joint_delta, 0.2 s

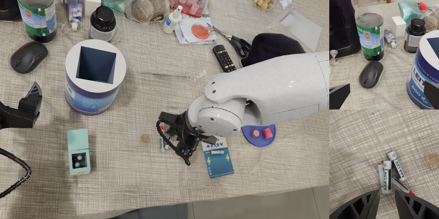R joints 7 -72 -48 -109 12 19 42, 292 -65 62, -1 -1 -100, 46 89 -1, 17. L joints 115 -82 -125 -134 10 50 -57, 360 306 220, 78 -22 -59, -27 -96 0, 90. Camera 148 204 704, 30 -34 -89, -10 -94 32

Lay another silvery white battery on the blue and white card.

R482499490526489489484499
